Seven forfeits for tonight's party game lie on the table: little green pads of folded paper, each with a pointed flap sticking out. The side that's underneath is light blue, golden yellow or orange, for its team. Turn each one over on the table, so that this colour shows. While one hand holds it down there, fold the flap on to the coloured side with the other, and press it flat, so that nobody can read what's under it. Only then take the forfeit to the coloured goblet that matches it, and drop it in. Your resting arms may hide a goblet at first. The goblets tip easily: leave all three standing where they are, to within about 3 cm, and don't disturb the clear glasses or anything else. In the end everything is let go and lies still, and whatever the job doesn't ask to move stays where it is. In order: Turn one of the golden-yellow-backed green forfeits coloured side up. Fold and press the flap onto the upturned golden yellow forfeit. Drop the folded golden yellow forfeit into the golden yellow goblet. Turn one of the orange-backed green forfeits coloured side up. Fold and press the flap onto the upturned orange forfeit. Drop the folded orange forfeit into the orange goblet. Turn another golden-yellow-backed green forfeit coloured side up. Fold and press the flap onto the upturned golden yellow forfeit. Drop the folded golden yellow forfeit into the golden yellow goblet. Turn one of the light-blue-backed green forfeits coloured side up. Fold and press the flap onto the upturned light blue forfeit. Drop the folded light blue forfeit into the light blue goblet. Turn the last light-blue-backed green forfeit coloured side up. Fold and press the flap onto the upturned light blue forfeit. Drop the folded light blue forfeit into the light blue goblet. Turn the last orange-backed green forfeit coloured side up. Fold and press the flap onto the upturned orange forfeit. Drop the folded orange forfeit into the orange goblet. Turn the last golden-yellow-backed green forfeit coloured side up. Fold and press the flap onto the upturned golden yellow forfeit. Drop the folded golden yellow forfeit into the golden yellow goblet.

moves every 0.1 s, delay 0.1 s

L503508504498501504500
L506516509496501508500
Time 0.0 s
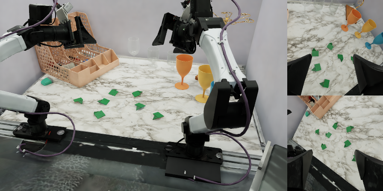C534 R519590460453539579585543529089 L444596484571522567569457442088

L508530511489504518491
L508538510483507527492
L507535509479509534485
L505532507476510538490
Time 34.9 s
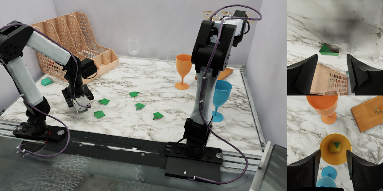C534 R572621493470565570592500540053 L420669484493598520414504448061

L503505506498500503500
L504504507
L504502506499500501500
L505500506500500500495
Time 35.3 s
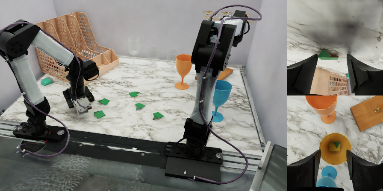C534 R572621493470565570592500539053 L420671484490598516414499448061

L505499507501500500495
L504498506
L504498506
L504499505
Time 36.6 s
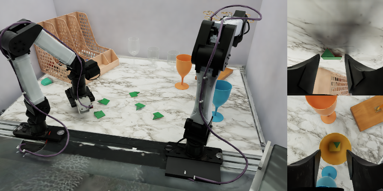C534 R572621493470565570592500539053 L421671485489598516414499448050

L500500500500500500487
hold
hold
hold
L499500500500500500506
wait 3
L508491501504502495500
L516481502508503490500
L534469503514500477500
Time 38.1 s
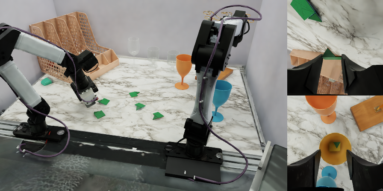C534 R572621493470565570592500539053 L433658488518591537421535451039

L538486495499485452500
L536487496496487456500
L534486497495489458500
L533486498494491460500
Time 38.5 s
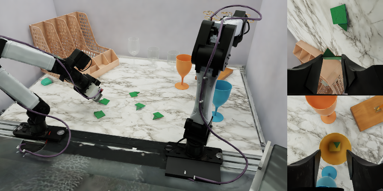C534 R572621493470565570592500539053 L441655487546578543448563442039

L531486497493493462500
L530485498491494463500
L530483499490494463500
L531481499489496462500
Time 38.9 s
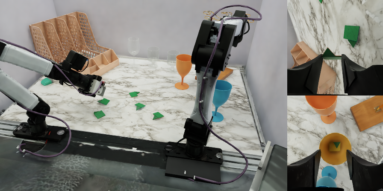C534 R572621493470565570592500539053 L447654486563564544473571435039

L533481497487497462500
L535479496484499461500
L537476495481501459500
L540473493477504456500
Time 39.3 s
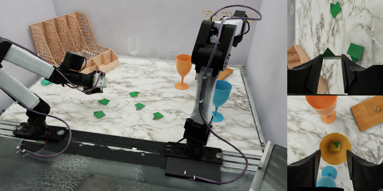C534 R572621493470565570592500539053 L454652486577549541498566425039

L542471491473507455500
L546472488468512456500
L548472486465516457500
L549481488465519462500
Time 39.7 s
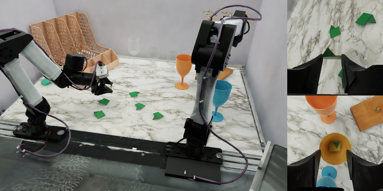C534 R572621493470565570592500539053 L463651486589532532516545412039

L552485492467521467500
L553492498478519475500
L552500501487517483500
L543501498496514489500
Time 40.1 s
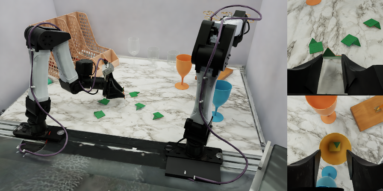C534 R572621493470565570592500539053 L478659486598516511511501401039

L536502496500512493500
L519501492502510494500
L506502492503507495500
L495503492502506495500
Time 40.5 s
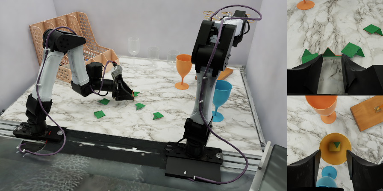C534 R572621493470565570592500539053 L488663487599513503503497400039

L489501492502505496500
L484498492502505496500
L478499492501504498500
L476500491500504499524
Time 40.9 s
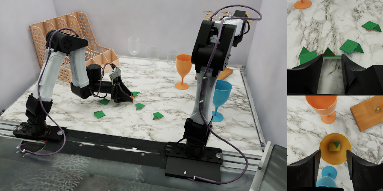C534 R572621493470565570592500539053 L486665487599511500501497400039

L475501490499504499524
R500500499 L475502490497503501519
R500501498499501501500 L476500492497502502500
R494495497498502501500 L476497495493496508500
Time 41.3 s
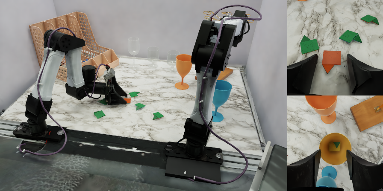C534 R572621493470565570592500539053 L478667487599512501502493400062

R487488496498503501500 L475494498489490513500
R469480497499501500500 L471497498484479523500
R454472498502499499500 L467506499480469532500
R435473498506491497482 L469513494475465536494
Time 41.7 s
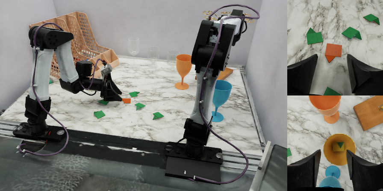C534 R570621493470567568592503538053 L473664487598520507510488401062

R425478497509485497482 L471517488471464535494
R421494496509479497471 L477517486467466531488
R421511497507476498483 L481510491466466526492
R423523499507475499477 L486504494465467521485
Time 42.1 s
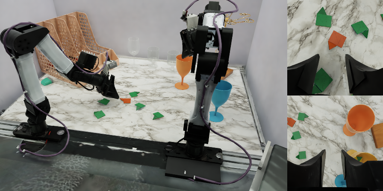C534 R543614492457563565582498557026 L468662486579553530547476415052

R424526500508474499488 L489500493465469516490
R425529501510473500485 L492499493464471511483
R425529502511471501494 L495499492463473507489
R426535504511471502500 L497503493462475503482
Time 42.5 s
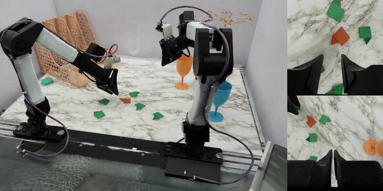C534 R518623489440562551563497578001 L467659487562572531572463441034

R426542503510470502500 L498504494462476500489
R429547502510472503500 L497503497464478495483
R431549501510473503500 L499501499466480491490
R442548501508478504500 L501501500471483489489
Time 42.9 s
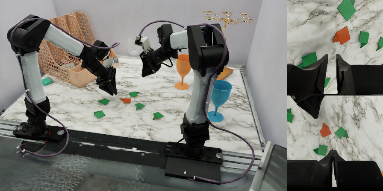C534 R496638488428561533538495592000 L466661488555581520583451472014

R450547500507482504500 L502500501475486487500
R464543499506488503500 L502501502480489488492
R474539498505492503500 L501501503485492488500
R484533495502495502500 L499505502490494491500
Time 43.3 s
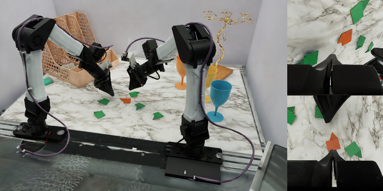C534 R482655487423560521523495597000 L463663489558581511582442498000

R492529493500496501500 L498508501493497493500
R495518494 L500507498496499495500
R496509495 L501506495496500496500
R496503496502498502500 L502504494497500496500
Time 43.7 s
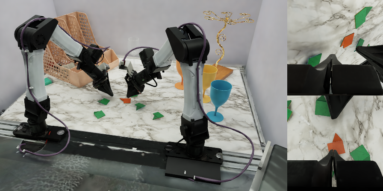C534 R480663486423561519521496598000 L462665491560580509580440504000

R496502495502498502500 L502501495497500496500
R496502495502498502500 L502501495497500496500
R497503494 L502501494497500496500
R497502495 L501502495498500497500
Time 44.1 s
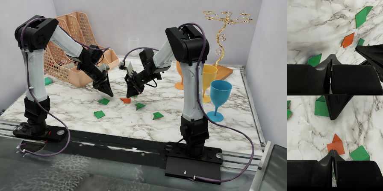C534 R480664486423561519521495598000 L462665491560579508579439505000

R498499497 L501501497
R498498499
R499498500
R500498500
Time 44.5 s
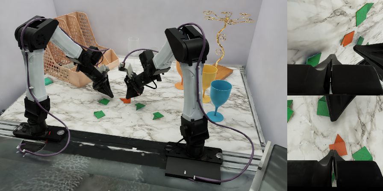C534 R479664485422560519520495598000 L463666489562578507578437506000

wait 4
R501504503499500499500 L502506501499501501500
R502508505498501499500 L504511502497501502500
R501513506496501498500 L506514503496501502500
R501518506495501498500 L508512505497502502500
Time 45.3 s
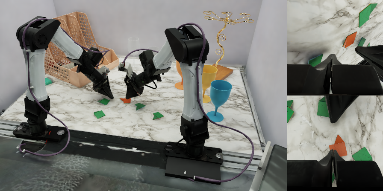C534 R479665485422559518519495598000 L462669489561579505579439508000

R501518506495501498500 L510506508499502501500
R501514507496501498500 L509506508500502501500
R501509507497501499500 L507508505
R501508507 L506510503500502503500
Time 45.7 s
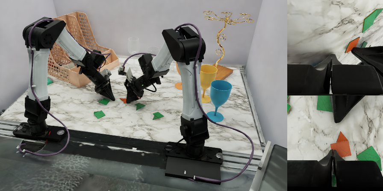C534 R479670484423562515519499598000 L464671490562579501578438510000

R503508504498501498500 L508510502501503504500
R505508503498502498500 L510510502501503504500
R505507503498502498500 L511509501502504505500
R505506503498502498500 L511509500503504505500
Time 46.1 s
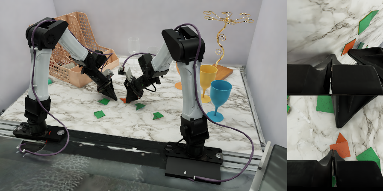C534 R479670485423561515519499598000 L467671491564577499577436510000

R505506503498502498500 L512506499504505505500
R505506503498502498500 L512504499505505504500
R505506503498502498500 L512500500506505503500
R505506503498502498500 L512496500506504503500
